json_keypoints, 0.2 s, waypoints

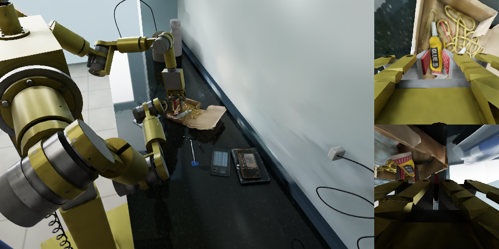R 507 240 54, 42 72 -55, -86 51 -1, 0. L 576 229 32, 9 -10 -99, 67 -73 13, 25. Camera 18 -757 794, 42 67 -61, 85 -53 0
{"right": {"points": [455.6, 153.8, 120.6, 515.1, 234.7, 54.3, 497.9, 244.8, 54.2]}, "left": {"points": [565.4, 241.6, 151.3, 590.7, 213.0, 35.4, 560.8, 245.9, 29.4]}}

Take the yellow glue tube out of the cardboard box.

{"right": {"points": [455.6, 153.9, 118.9, 515.4, 234.7, 52.6, 497.7, 245.0, 52.4]}, "left": {"points": [571.4, 243.9, 171.0, 594.1, 217.9, 54.5, 568.8, 245.8, 49.6]}}
